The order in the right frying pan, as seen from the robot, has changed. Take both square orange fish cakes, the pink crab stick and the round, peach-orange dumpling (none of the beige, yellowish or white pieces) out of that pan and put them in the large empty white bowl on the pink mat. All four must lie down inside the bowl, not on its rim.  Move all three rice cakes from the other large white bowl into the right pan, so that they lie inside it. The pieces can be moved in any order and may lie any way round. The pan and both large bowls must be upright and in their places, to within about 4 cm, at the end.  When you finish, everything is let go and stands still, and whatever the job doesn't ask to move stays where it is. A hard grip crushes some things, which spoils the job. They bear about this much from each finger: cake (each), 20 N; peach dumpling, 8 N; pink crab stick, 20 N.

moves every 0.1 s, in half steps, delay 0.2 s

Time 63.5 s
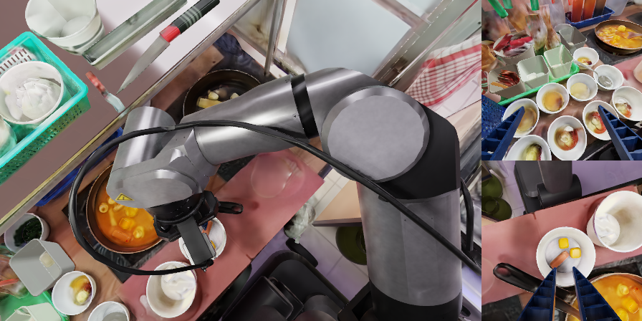C576 R477651252513593466414494450022e530561279 L402636154471559575593500536101e473627083

R503506497506508497500e499502501
R501508493507510496500e497502500
R503510494508512494500e496504501
R503512492508512494500e494504500
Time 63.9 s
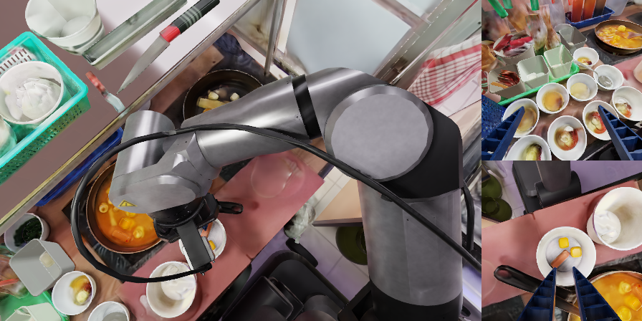C576 R478651251512594468411496454022e530561279 L402636154471559575593500536101e473627083

R501512490510514496500e496506501
R500512489510518496500e496506501
R500512486511518497500e494506500
R499514487511520497500e494506500
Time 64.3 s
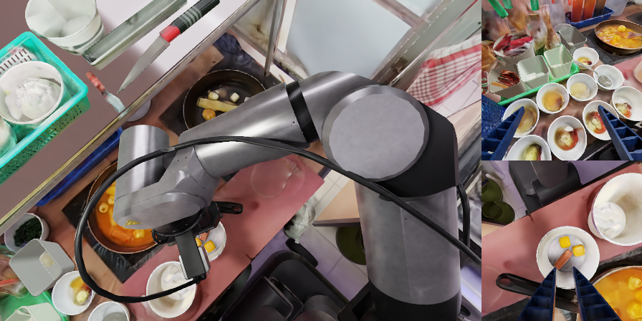C576 R478653250513596474407503464022e530562279 L402636154471559575593500536101e473627083

R497512483513520499500e494506500
R496512484511522500500e494506500
R493510482511522503500e494506500
R493510482511524503500e493508501
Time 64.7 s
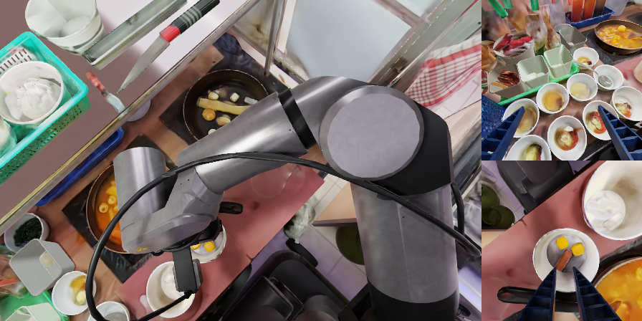C576 R478656248511598481402507481022e529563279 L402636154471559575593500536101e473627083

R490506476510524504500e493508501
R489506477508526506500e493508501
R486504475507526510500e496508501
R487504473506524511500e496508501
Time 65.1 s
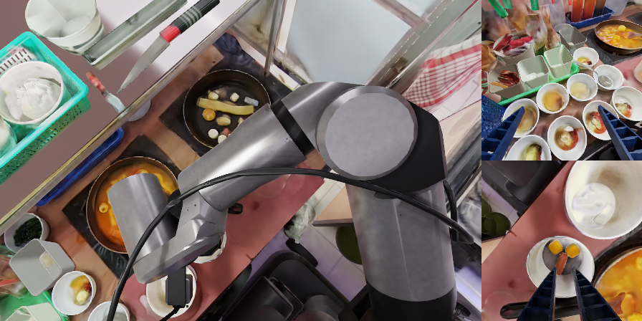C576 R476657245505599488400505500022e528564279 L402636154471559575593500536101e473627083

R486502472504524510500e494508500
R484500470501524510500e492508500
R485498467500524511500e494508500
R485496467499522513500e496506501
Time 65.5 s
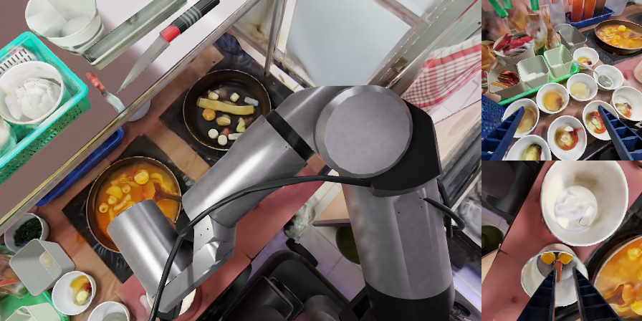C576 R472657240495600492403496523022e527566279 L402636154471559575593500536101e473627083

R486494466497520514500e496506501
R486494466496520513500e496506501
R487494467494520511500e494508500
R487492467494518511500e494506500
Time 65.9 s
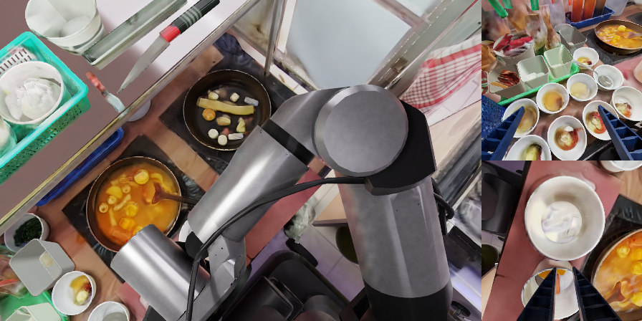C576 R469656234484598493409488539022e526567279 L402636154471559575593500536101e473627083

R489492469493516510500e494506500
R490492470493514510500e496506501
R492494475494512508500e497506500
R494494477494508506500e497504500
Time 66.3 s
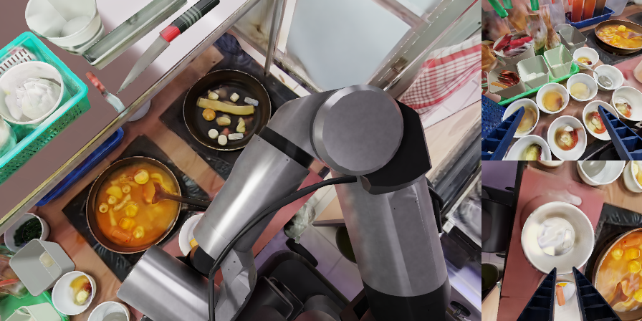C576 R467654229477597492415484550022e525567279 L402636154471559575593500536101e473627083

R496494482494508506500e497504500
R496496484496506504500e499504501
R499498490e499502501
R500500494e500502500
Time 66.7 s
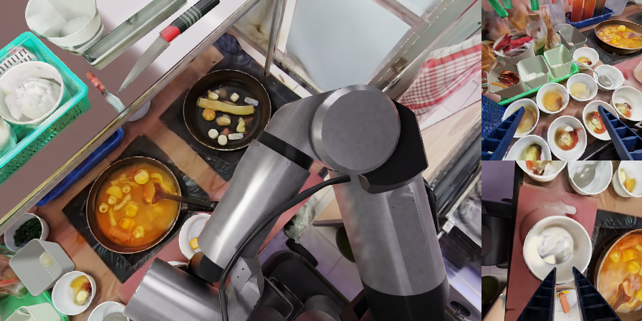C576 R465653225472595490420482557022e525568279 L402636154471559575593500536101e473627083

hold
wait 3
R492520497500500503500
R484540496503500506500
R482570496504500504500
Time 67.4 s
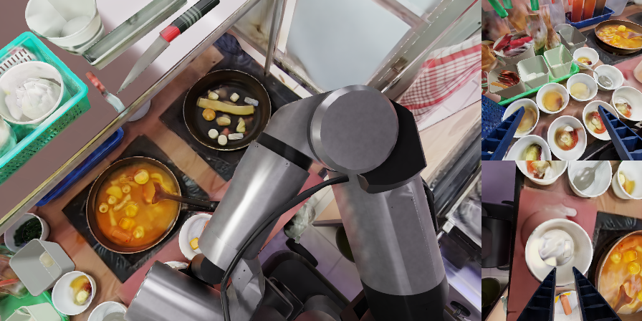C576 R464654225470595490420480557022e523570279 L402636154471559575593500536101e473627083

R477586494506500506500
R483582497
R487570499
R489550503
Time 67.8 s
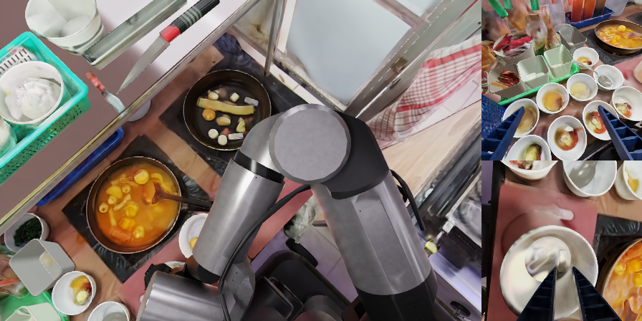C576 R459668224466594494421475556022e517577278 L402636154471559575593500536101e473627083

R496536501
R499520501500500500495
R499512501500500500495
R500506500500500500490
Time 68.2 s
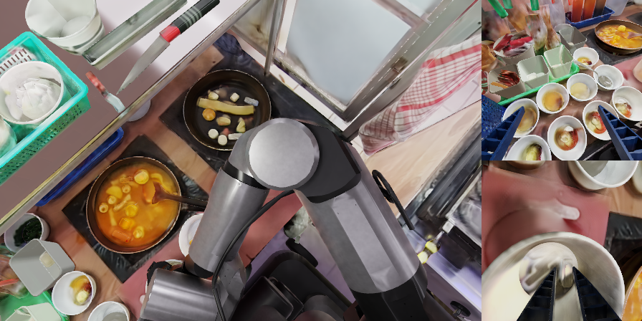C576 R457676224466594494421475556020e514582277 L402636154471559575593500536101e473627083

R503504500499500499492
R504504499500500497494
R506506500
R506506500e500510503
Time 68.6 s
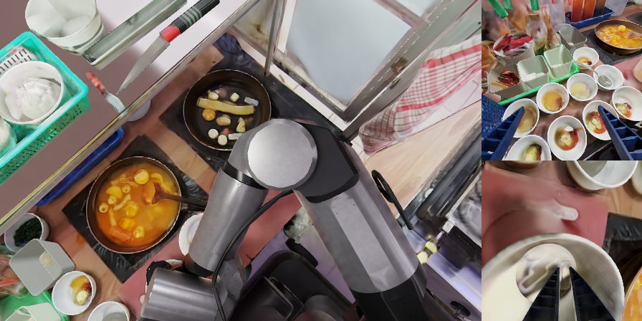C576 R457676225465594494421474556013e514583277 L402636154471559575593500536101e473627083

R506504500
R506504500
R506504500
R506504500
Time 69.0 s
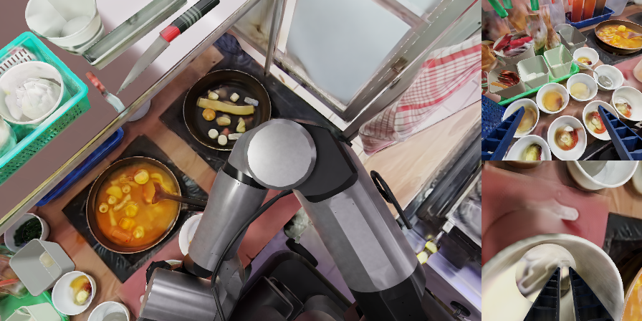C576 R457676225466594494421475556012e514583277 L402636154471559575593500536101e473627083

R506504500
R506504500
R506504500
R506504500
R511484500
R518464499
R520426500
R521400501
R523392523499508501500
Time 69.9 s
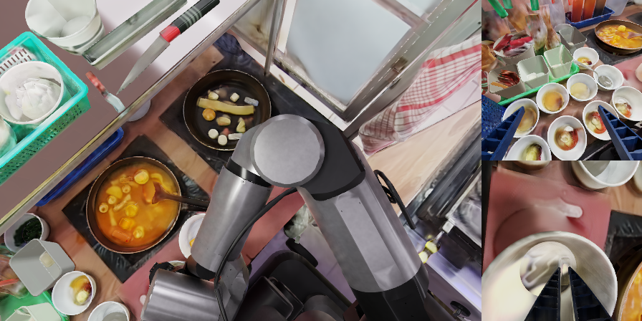C576 R461670224468595493421477557010e518578278 L402636154471559575593500536101e473627083

R525394542499514499500
R522414582497528492500
R518434609494538489500
R514460636494548486500
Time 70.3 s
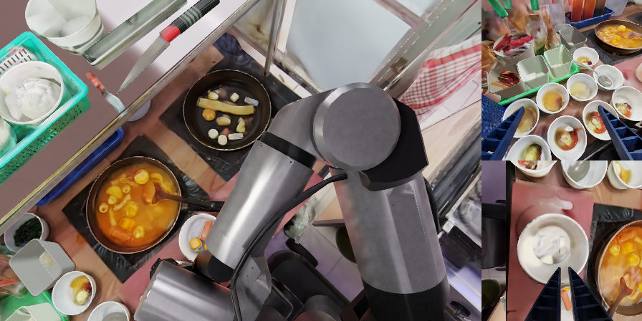C576 R467652230471596494425481563010e527569281 L402636154471559575593500536101e473627083

R512478643496552484500
R512494640496550482500
R512498632497548483500
R510498598499536487500
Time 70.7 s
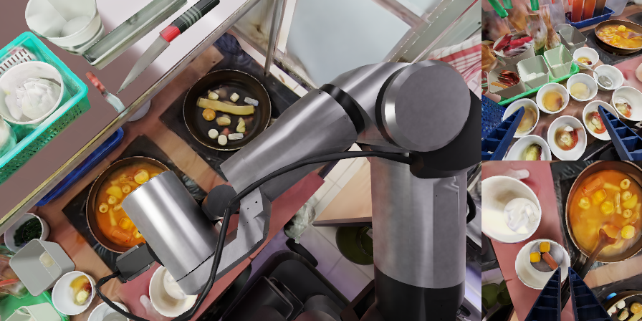C576 R471645256481598499447491584010e540566284 L402636154471559575593500536101e473627083

R507498566499524493500e504488496
R501498533500512497500e503486494
R500494517
R499496504
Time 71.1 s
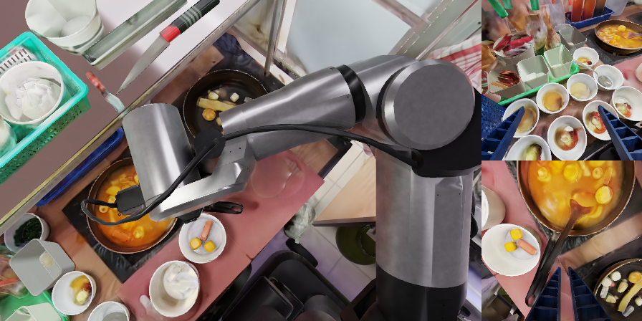C576 R473646273489599500467496594010e542567285 L402636154471559575593500536101e473627083

hold
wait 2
R496498479500496503511
R492498455499490507511
R483498412497482511508
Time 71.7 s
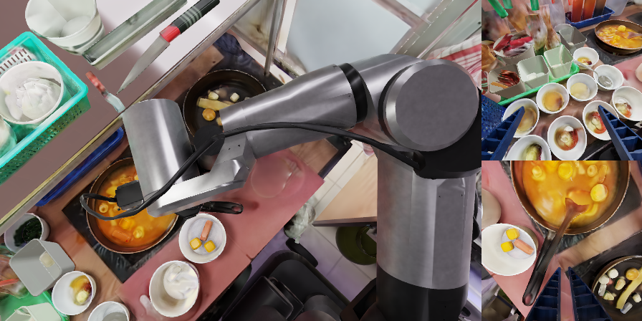C576 R472645273489599501467495594013e541566284 L402636154471559575593500536101e473627083

R479498383497476514500
R478504361497472517500
R478512359499472518500
R482528366500472517500
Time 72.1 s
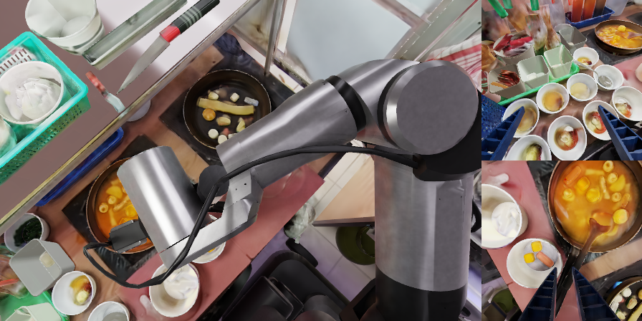C576 R469645255480598497457494590020e539565283 L402636154471559575593500536101e473627083

R482540374500472514500
R490536408500480508500e442496473
R497528438500486506500e459496479
R499514473501494504500
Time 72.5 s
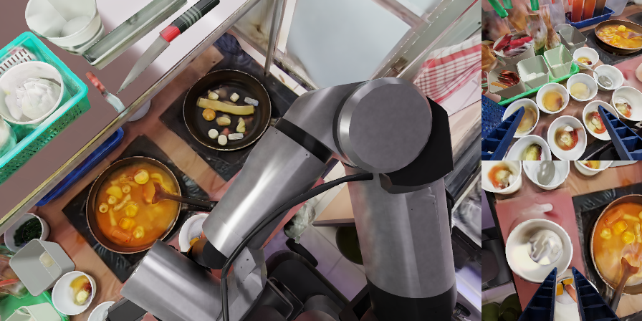C576 R464652227469595492442488581020e528564279 L402636154471559575593500536101e473627083

R503506489
hold
hold
hold
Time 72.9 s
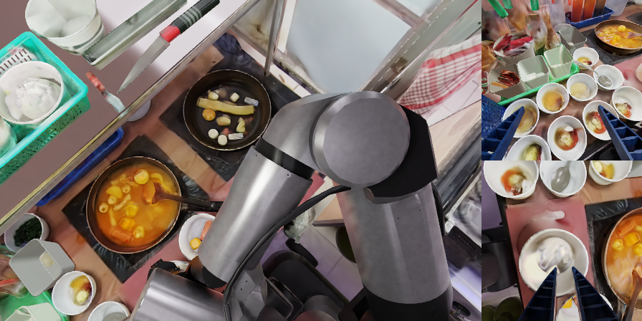C576 R464653224468594492441487579020e524564277 L402636154471559575593500536101e473627083

R496518499
R490536499501502501500
R484566499503504500500
R480582497504502501500
R486582497
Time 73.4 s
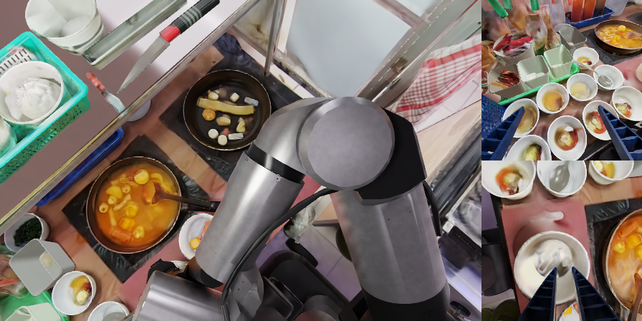C576 R461660224466594493442484580020e520567276 L402636154471559575593500536101e473627083

R490572496
R493550499
R499534499e492542506
R500522497494506497500e500536511
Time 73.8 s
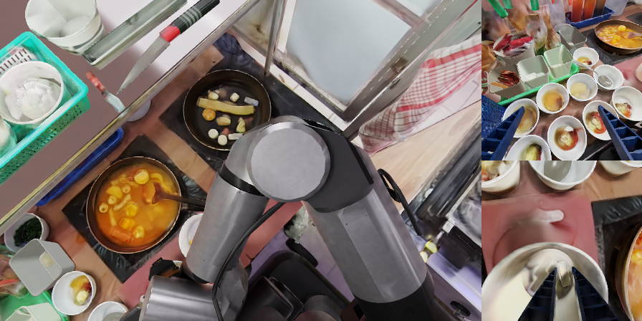C576 R458673224466594495442483580020e513575275 L402636154471559575593500536101e473627083

R503516494490508496500
R500508497494506497495
R499504501499502499495
R501504501499502499491
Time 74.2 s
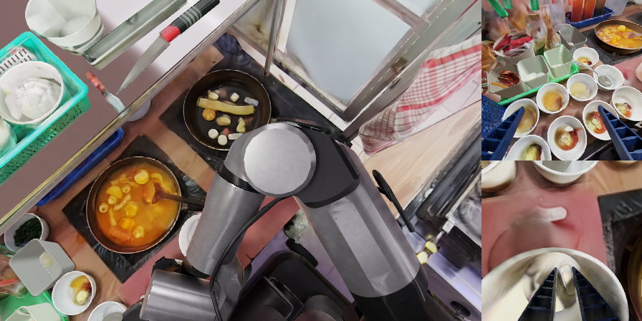C576 R458676223467594492444487582019e513580276 L402636154471559575593500536101e473627083

R503502500499500499493e503512506
R503502500499500499494
R501502501500502500495
hold
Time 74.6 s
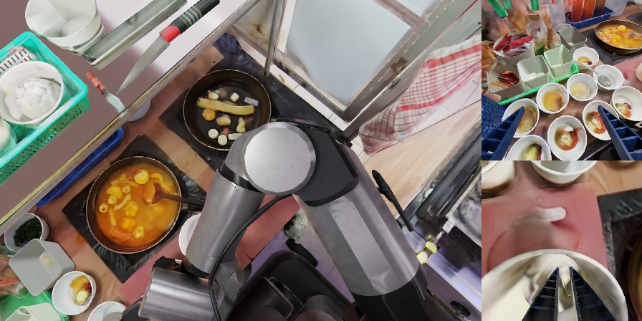C576 R458676223467594492444487582014e513581276 L402636154471559575593500536101e473627083

hold
R503502500500500500505
hold
hold
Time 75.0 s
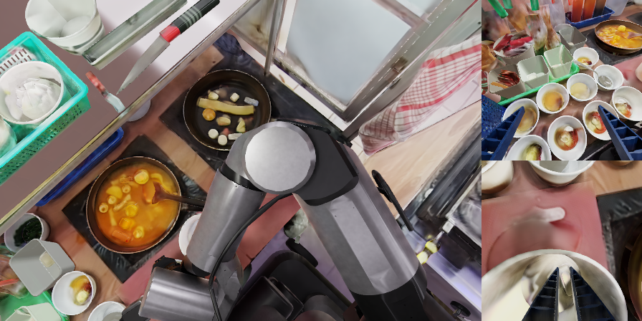C576 R458676223467594492445487582014e513581276 L402636154471559575593500536101e473627083

hold
hold
R507480499
R514460500
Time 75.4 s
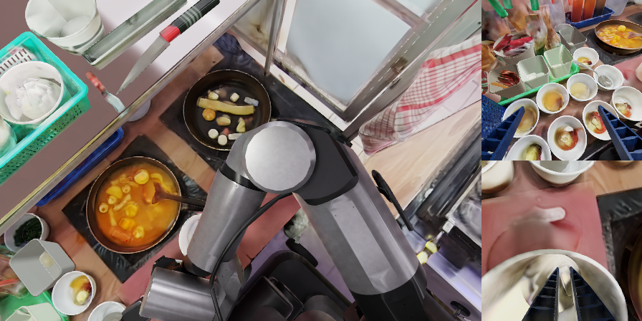C576 R458677223467594492445487582014e514580277 L402636154471559575593500536101e473627083

R517420500
R523396500
R523388520500504500500
R523394540500510497500
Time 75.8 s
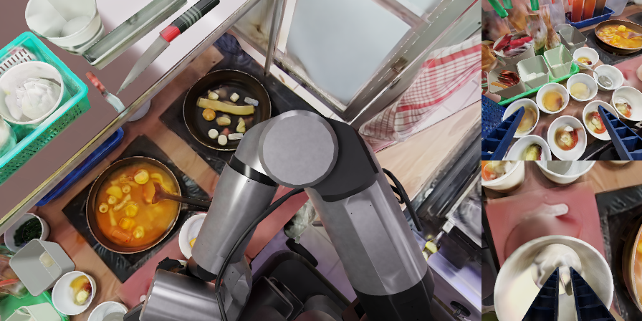C576 R463667223469595492445489583014e518575278 L402636154471559575593500536101e473627083

R517414582500524494500
R515432612499532490500
R511460636497540486500
R507478643497542486500
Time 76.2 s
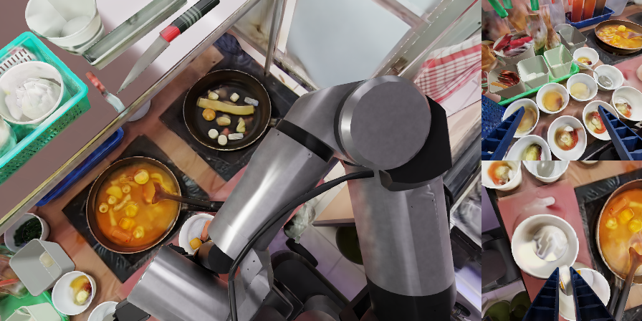C576 R470648238476597495456493589014e532565281 L402636154471559575593500536101e473627083

R511494641499542484500
R510496634500540486500
R505496599500530489500
R503498568501520493500
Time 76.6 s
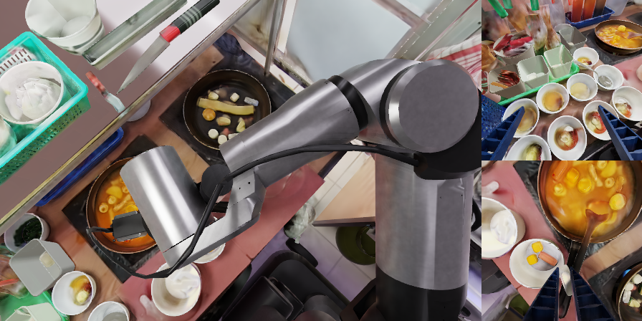C576 R472645265486599500481498598014e541566284 L402636154471559575593500536101e473627083

R500498531500508497500
R499500510e501490496
Re500488494
R497494503
